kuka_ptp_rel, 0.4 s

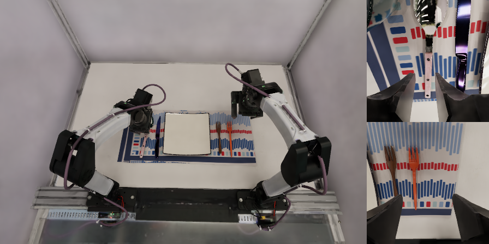R joints 14 88 76 -56 5 12, 319 -233 147, 40 0 -92, 1 -100 1, 69. L joints -25 87 57 -37 -9 -15, 276 197 66, 31 -1 -95, -10 -99 -2, 26. Camera -168 5 942, 49 1 -87, 2 -100 0

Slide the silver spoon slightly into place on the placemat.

R: GRIP(70.0)
L: PTP_REL {A1 0.13, A2 -0.06, A3 -0.20, A4 0.03, A5 0.24, A6 0.05}
